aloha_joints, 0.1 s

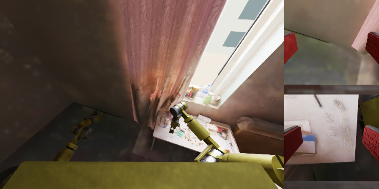R joints -75 98 -122 81 1 -98 -35, 449 -279 135, 1 0 -100, -93 38 -1, 76. L joints -80 -91 106 -101 19 44 -22, 575 408 188, 76 -2 -65, 0 -100 2, 83. Torso joints 402. Base. Camera 58 0 973, 71 0 -70, 0 -100 1
[-1.389, -1.593, 1.842, -1.764, 0.334, 0.765, -0.382, 1.00, -1.301, 1.716, -2.125, 1.413, 0.019, -1.712, -0.610, 0.91, 0.402, 0.000, 0.000, 0.000]

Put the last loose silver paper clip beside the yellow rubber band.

[-1.389, -1.593, 1.842, -1.764, 0.334, 0.765, -0.382, 1.00, -1.297, 1.707, -2.150, 1.427, 0.041, -1.728, -0.581, 1.00, 0.402, 0.000, 0.000, 0.000]
